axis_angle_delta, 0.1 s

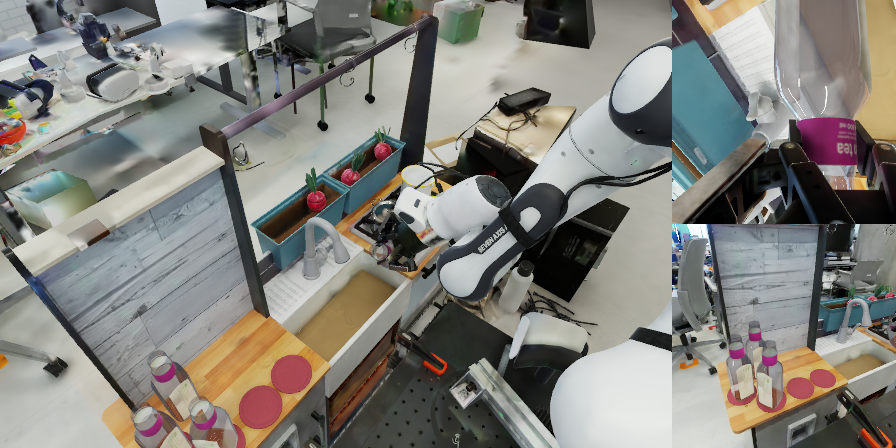R 528 -266 153, 56 10 -82, -76 46 -46, 40. Camera 153 295 919, 48 -52 -71, -74 -68 0

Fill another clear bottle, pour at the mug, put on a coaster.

position: -0.3 -3.4 2.8; rotation: -0.81 0.15 -0.57 4.8; gripper: 0.0
